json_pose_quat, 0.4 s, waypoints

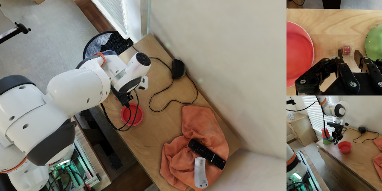R 387 71 26, -48 -4 -88, -8 100 0, 31. Camera 408 -140 1065, 9 14 -99, 85 -53 0
{"arm": {"position": [0.387, 0.071, 0.026], "rotation": [0.249, 0.039, -0.968, 0.010], "gripper": 0.031}}

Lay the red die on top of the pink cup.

{"arm": {"position": [0.379, 0.069, 0.019], "rotation": [0.243, 0.054, -0.968, 0.012], "gripper": 0.032}}
